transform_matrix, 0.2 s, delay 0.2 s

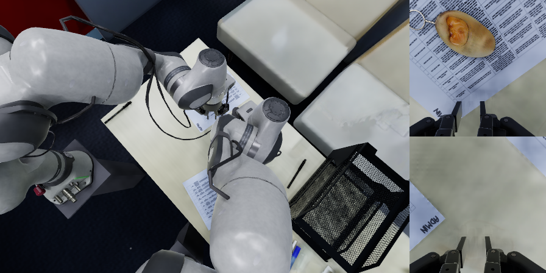R 575 -149 43, 1 -1 -100, 85 53 0, 28. L 542 26 42, -8 -13 -99, 64 -77 5, 29. Camera 340 -113 852, 14 12 -98, 67 -75 0
right matrix: -0.529 0.848 0.010 0.575 0.848 0.529 -0.007 -0.149 -0.012 0.005 -1.000 0.043; gripper: 0.028
left matrix: 0.765 0.639 -0.079 0.542 0.628 -0.767 -0.134 0.026 -0.146 0.053 -0.988 0.042; gripper: 0.029

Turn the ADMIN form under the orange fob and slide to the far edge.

right matrix: -0.289 0.957 -0.005 0.538 0.957 0.289 -0.008 -0.195 -0.006 -0.008 -1.000 0.044
left matrix: 0.904 0.421 -0.072 0.572 0.416 -0.906 -0.072 0.015 -0.096 0.035 -0.995 0.043; gripper: 0.028
